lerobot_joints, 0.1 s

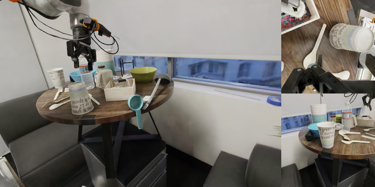R joints 5 -9 -2 -116 -13 87 -100, 423 -44 155, -31 -23 -92, -91 -22 36, 76. Camera 82 -606 271, 73 57 -38, 59 -81 -7
{"j1.pos": 5.0, "j2.pos": -9.0, "j3.pos": -2.2, "j4.pos": -115.6, "j5.pos": -13.5, "j6.pos": 87.1, "j7.pos": -99.5, "grip.pos": 86}

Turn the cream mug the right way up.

{"j1.pos": 8.8, "j2.pos": -16.4, "j3.pos": 4.8, "j4.pos": -129.9, "j5.pos": -33.2, "j6.pos": 101.4, "j7.pos": -91.7, "grip.pos": 54}
